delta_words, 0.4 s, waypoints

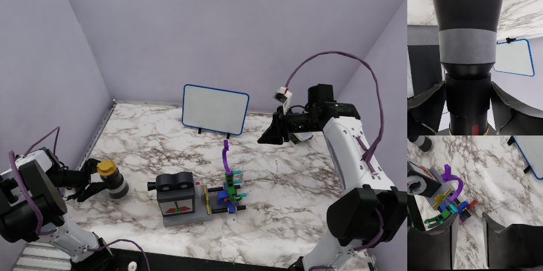R 218 541 443, -80 51 32, 52 30 80, 35. L -310 681 357, 68 68 27, -33 -5 94, 62. Camera 810, 2 78 63, 100 -3 0

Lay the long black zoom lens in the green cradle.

R right 0 tipaway 0 open 1 L right 21 up 18 away 4 tipaway 6 cw 16 tipleft 7 close 15
